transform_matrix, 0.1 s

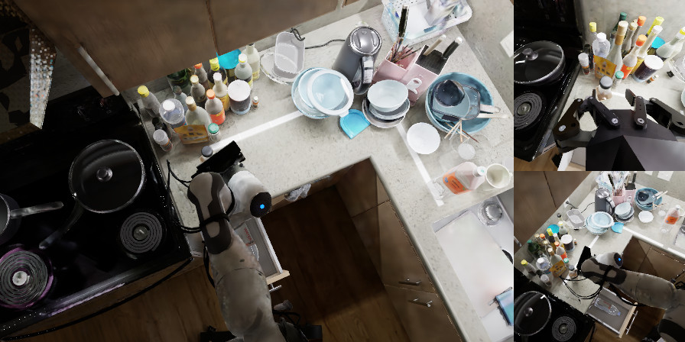R 787 111 252, 59 39 -71, 55 -84 0, 69. Camera 444 6 1464, 23 -2 -97, -7 -100 1
matrix: 0.591 0.550 0.591 0.787 0.386 -0.835 0.391 0.111 0.708 -0.003 -0.706 0.252; gripper: 0.069

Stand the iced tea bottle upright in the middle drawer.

matrix: 0.591 0.551 0.590 0.798 0.387 -0.835 0.392 0.120 0.708 -0.003 -0.706 0.239; gripper: 0.068
